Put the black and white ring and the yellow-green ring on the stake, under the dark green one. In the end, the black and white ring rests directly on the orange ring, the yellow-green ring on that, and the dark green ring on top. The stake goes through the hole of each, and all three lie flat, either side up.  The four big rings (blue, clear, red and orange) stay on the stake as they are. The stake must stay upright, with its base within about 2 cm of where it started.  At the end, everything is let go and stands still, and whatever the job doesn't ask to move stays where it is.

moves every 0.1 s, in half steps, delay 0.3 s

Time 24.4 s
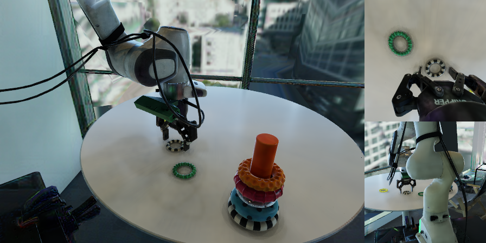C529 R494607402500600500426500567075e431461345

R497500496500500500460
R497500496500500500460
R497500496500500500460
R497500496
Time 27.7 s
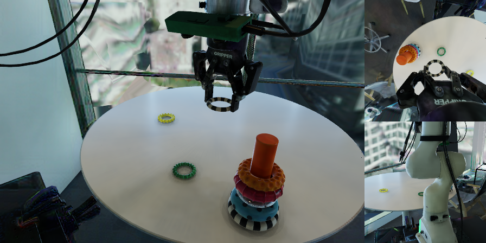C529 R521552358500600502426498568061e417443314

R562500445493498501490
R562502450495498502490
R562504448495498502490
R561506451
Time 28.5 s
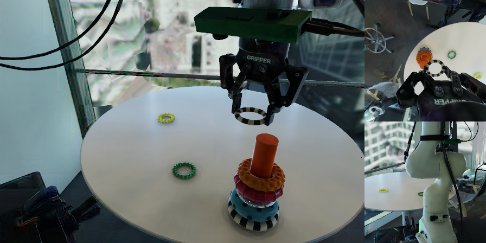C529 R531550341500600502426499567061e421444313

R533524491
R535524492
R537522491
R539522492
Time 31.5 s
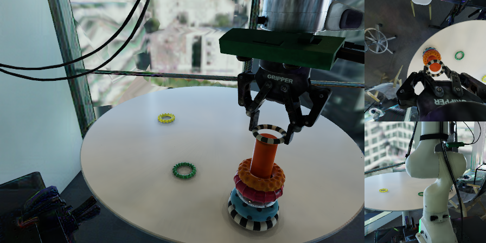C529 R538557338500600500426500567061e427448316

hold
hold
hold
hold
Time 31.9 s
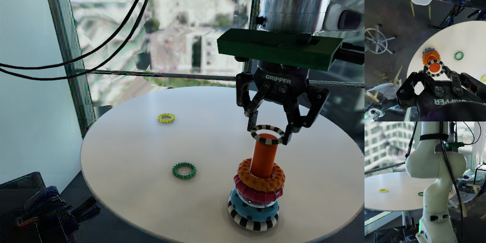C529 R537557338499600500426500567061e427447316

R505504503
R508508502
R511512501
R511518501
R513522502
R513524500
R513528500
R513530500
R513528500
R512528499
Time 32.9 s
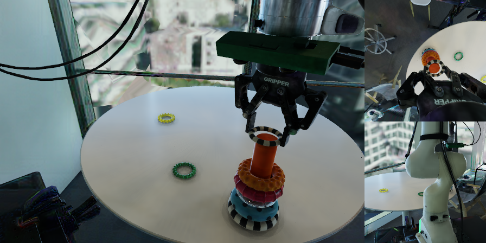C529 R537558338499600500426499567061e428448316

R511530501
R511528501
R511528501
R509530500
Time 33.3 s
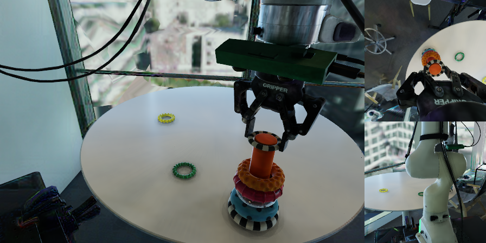C529 R537561338499600500426499567061e428448317

R511528501
R509528500
R511530501
R510528502
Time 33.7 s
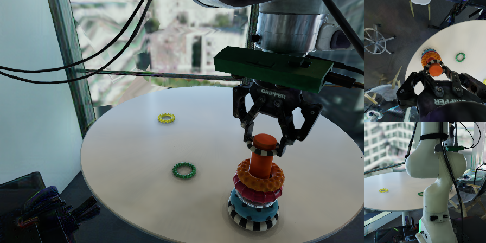C529 R536564338499600500426499567061e429449317

R510530502
R512530503
R512528503
R512530503
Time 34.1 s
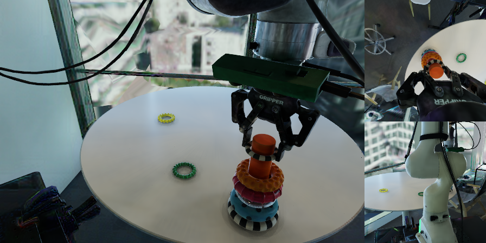C529 R536566337499600500426499567061e430449317

R512530503
R512528503
R512530503
R512530503
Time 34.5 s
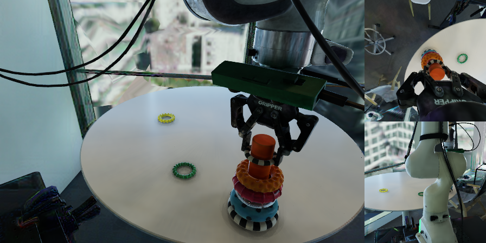C529 R536568337499600500426499567061e430449318

R512530503
R511530505
R511532505
R512530503
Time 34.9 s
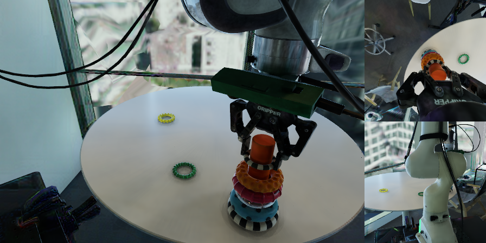C529 R536571337499600500426499567061e431450319

R510524502
R510518502
R510514502
R512512503
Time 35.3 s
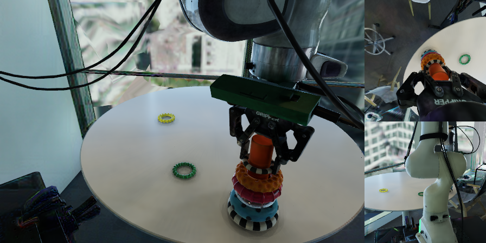C529 R536573337499600500426499567061e432451319

R512512503
R510512502
R509510500
R507506499
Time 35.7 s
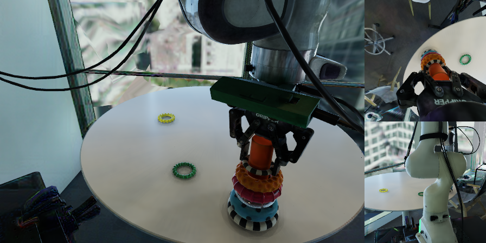C529 R536574338499600500426500567061e433451319

R505500498
hold
hold
hold
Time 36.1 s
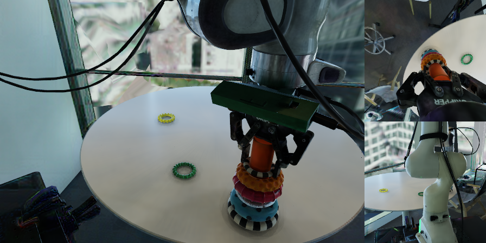C529 R537575338500600500426500567061e433451320

hold
hold
hold
R500498500500500500527
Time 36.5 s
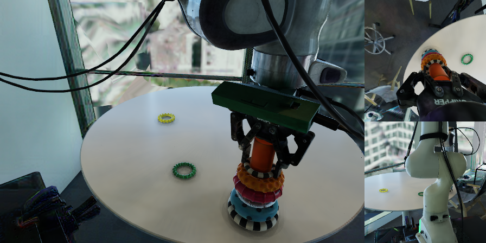C529 R537575338500600500426500567061e434451320

R498498499500500500527
R498498499500500500527
R498498499500500500520
R498498499500500500511
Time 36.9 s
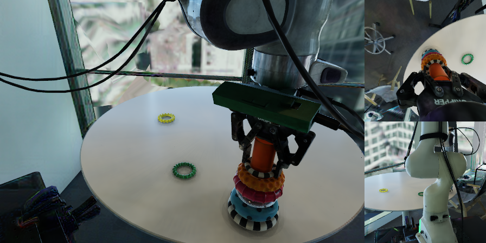C529 R537575338500600500426500567072e434452320

hold
hold
hold
hold
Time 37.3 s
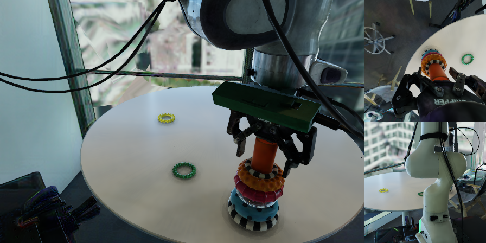C529 R537575338500600500426500567088e433451320

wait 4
R498472499
R498444499
R498418499
R497402496
R497398492
R495400491
R482410525
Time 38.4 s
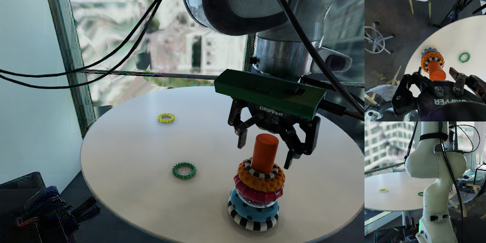C529 R538565339500600502425499566088e430449317

R466420557496504500500
R457450581494504499500
R452476592494504499500
R453498590494504499500
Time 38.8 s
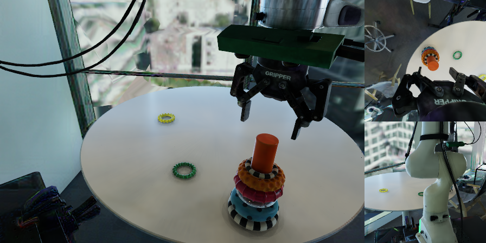C529 R535551343500600503424498565088e425446315

R462508562494506499500
R462512557494506499500
R461512559494506499500
R456512570494506499500
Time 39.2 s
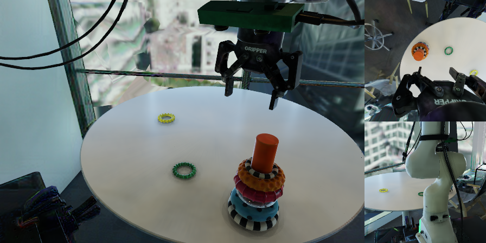C529 R530549356499600502424498565088e422445316

R462512557495506497500
R463512560495506497500
R462514562495506497500
R459514571497504496500
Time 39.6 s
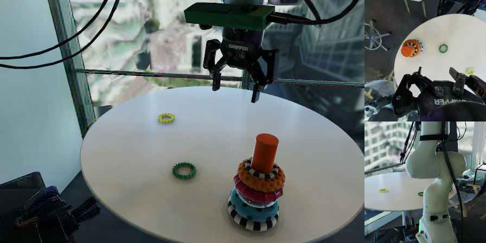C529 R525550366499600502424498565088e421445318

R468514558495504496500
R468514562495504496500
R468516567495506496500
R466518577495506496500
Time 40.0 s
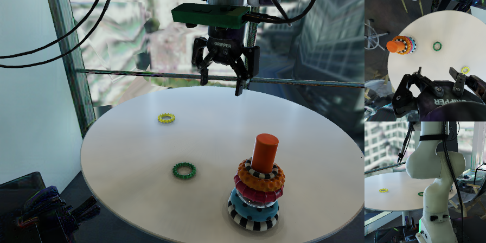C529 R519550376498600502424497565088e420445320

R476518564495506496500
R479518568496506494500
R483516574496506494500
R480516584496506494500
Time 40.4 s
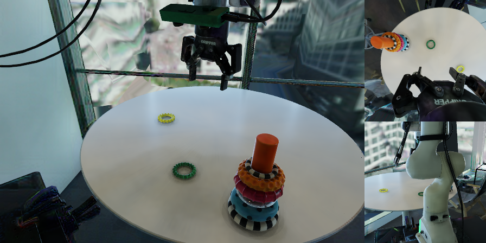C529 R512551386497600501424497565088e419446322

R486514571496504494500
R485518575496504494500
R483520578496506494500
R480522588496506494500
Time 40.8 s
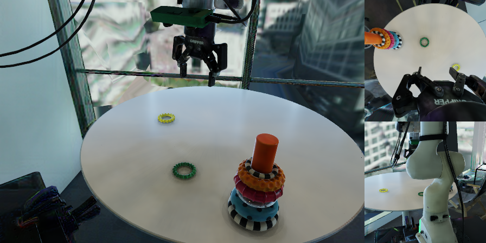C529 R507552396497600501424497565088e419446325

R487520574496506494500
R486522575496504494500
R485526577496506494500
R481528586497506492500
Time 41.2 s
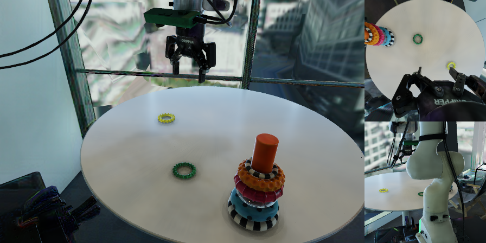C529 R502554407497600501424497565088e419448329

R487524574497506492500
R485530577497504492500
R485534579498504495500
R480538588498506495500
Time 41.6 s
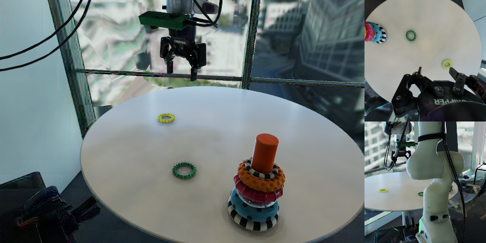C529 R497556417497600501424497565088e420450334

R487534574498506495500
R486542575499506493500
R485548577499506493500
R482554584499506493500
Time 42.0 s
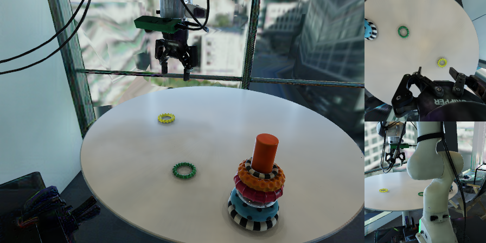C529 R492560427497600500424497565088e421453339

R488546572499504493500
R490556568499504493500
R491566565499506493500
R490576568499506493500
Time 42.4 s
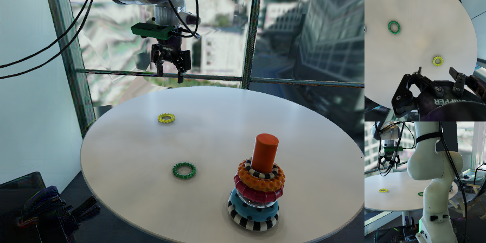C529 R488565436497600500424497565088e423457345

R495564557498506495500
R497574549498504495500
R503580541499504493500
R503582535499504493500
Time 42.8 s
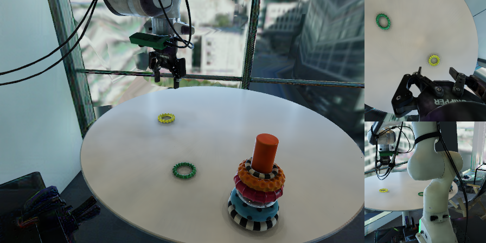C529 R484575444497600500424497565088e424463351

R502578532499506493500
R503556526499506493500
R505546522501504494500
R507538519501504494500
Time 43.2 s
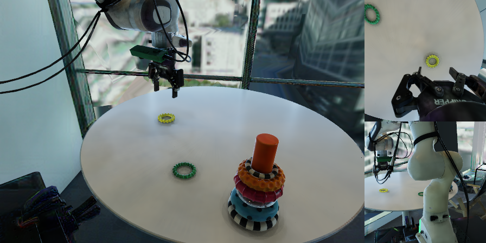C529 R484584447497600500424498565088e426467355

R507536517501504494500
R506536516501504494500
R506534516501504494500
R504534515501504494500
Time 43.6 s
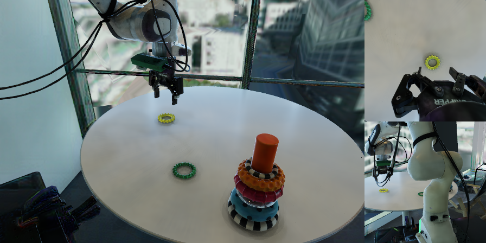C529 R484590448497600500425498566088e427470358

R504532515501504494500
R504532515501504494500
R502528514500504496500
R502522514500504496500
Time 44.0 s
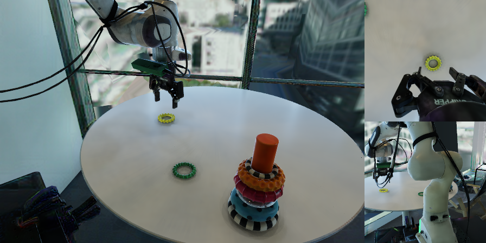C529 R484593448497600500425498566088e427472359

R504516515501504494500
R504512515501504494500
R502510514501504494500
R501510512
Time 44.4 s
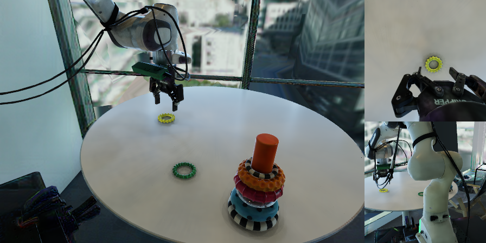C529 R484595448497600499425498566088e428473359

R501508507
R503504504
hold
hold
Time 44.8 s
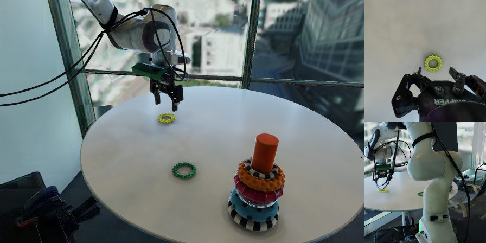C529 R484597449499600500426500567088e428474360

hold
hold
hold
R502500496
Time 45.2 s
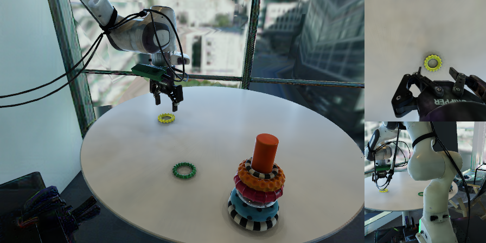C529 R484597450500600500426500567088e428474361

R502500496
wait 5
R497516496
R495528496
R495534496
R497536496
R497532496
R498528499
R498518499
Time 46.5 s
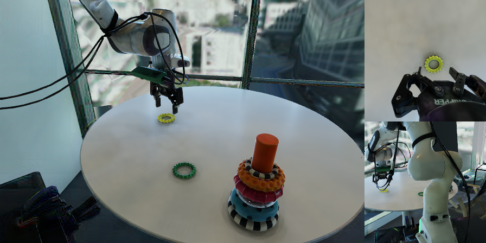C529 R484600449500600499426500567088e428476361

R497516501
R497516501
R497518501
R497520501
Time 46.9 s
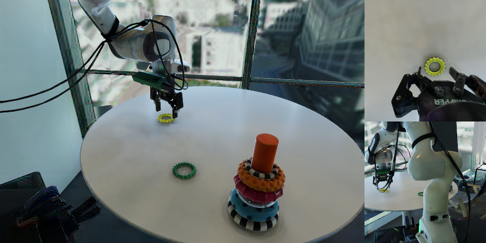C529 R484604449500600499426501567088e429477362

R497516501
R499510502
R499504502
hold
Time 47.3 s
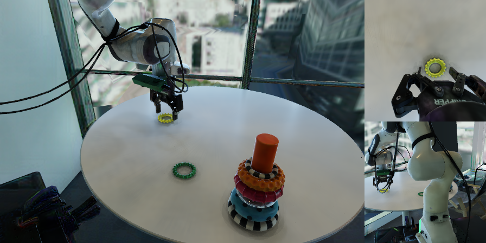C529 R484606449500600499426501567088e429478363

hold
hold
hold
hold
R497502501
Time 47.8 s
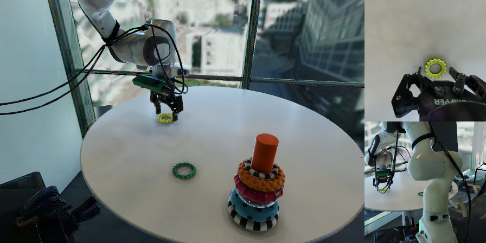C529 R484606449500600499426501567088e429478363

R496502500
R496502500
R496502500
R496502500
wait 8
R500498500500500500460
R500498500500500500460
R500498500500500500460
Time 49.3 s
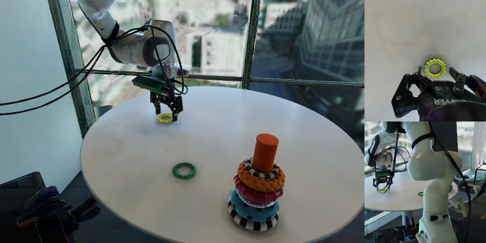C529 R484607449500600500426500567086e429479363

R501498498500500500460
R501498498500500500460
R501498498500500500460
R501498498500500500460
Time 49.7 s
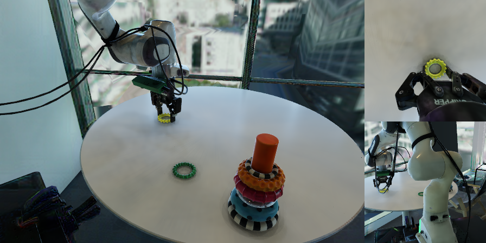C529 R484607449500600500426500567066e429479363

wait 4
R501462498
R501426498
R502382492
R500352480
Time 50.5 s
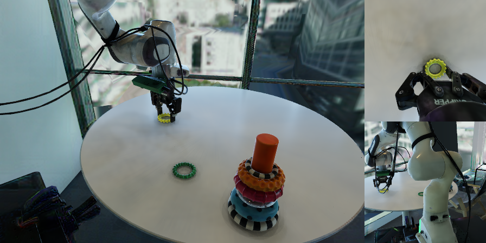C529 R484606449500600500426500567066e429477362

R507342457
R515342436
R525360410
R534378392494500504490
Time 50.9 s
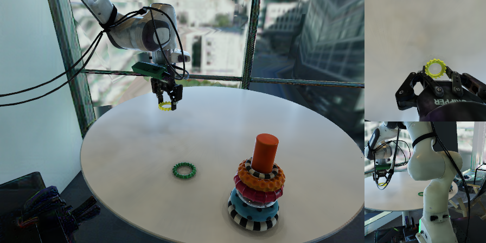C529 R485589450501600502426500567066e427470358

R534408387496500505490
R531432393
R527448400
R513466426
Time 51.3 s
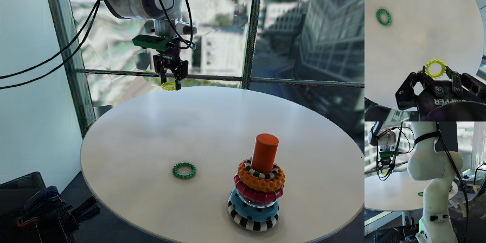C529 R492567437501600501426500567066e423459347

R514470429
R518470424
R525468415
R521472428
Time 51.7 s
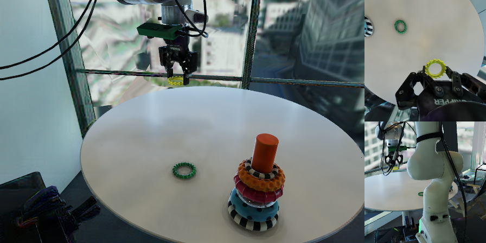C529 R496562427501600501426499567066e422454340

R523474424
R524476421
R528476414
R521480428
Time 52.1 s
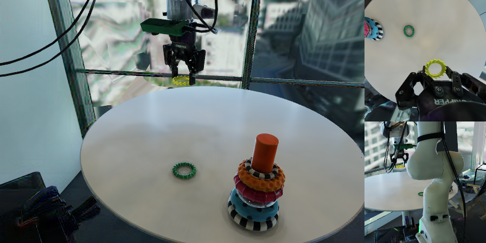C529 R501558417500600501426500567066e421451335

R522480426
R523482423
R528482414
R523484429
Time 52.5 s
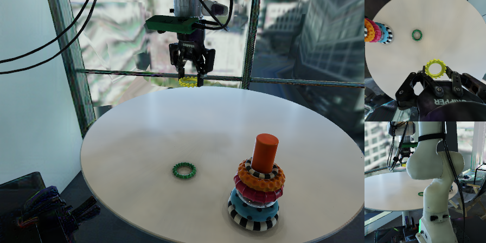C529 R507556405500600501426500567066e421449330

R524484427
R524486425
R529486416
R522488431
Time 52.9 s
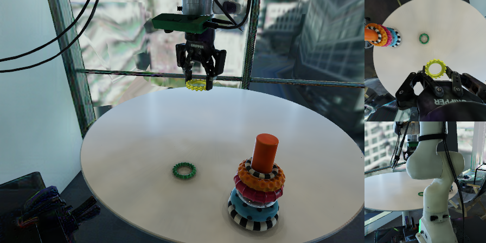C529 R511555395500600501426500567066e420447326

R524486427
R526486426
R531486417
R524486432
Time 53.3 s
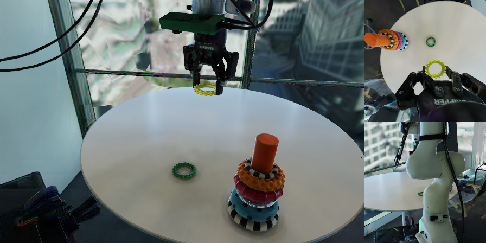C529 R516554383500600501426500567066e420446322

R525486430
R526486426
R531486420
R525488434
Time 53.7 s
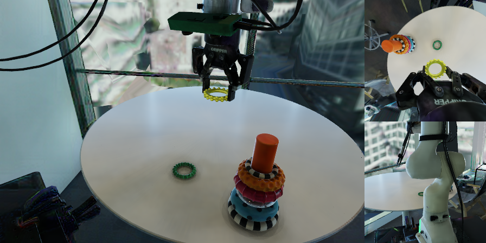C529 R521553374500600501426500567066e420446320

R526486431
R527486429
R531484420
R526486435
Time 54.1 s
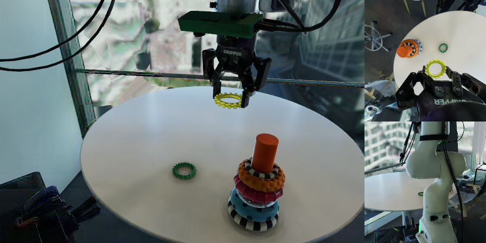C529 R526552363501600501426500567066e421445318

R530488432
R531488435
R533490436
R533490440
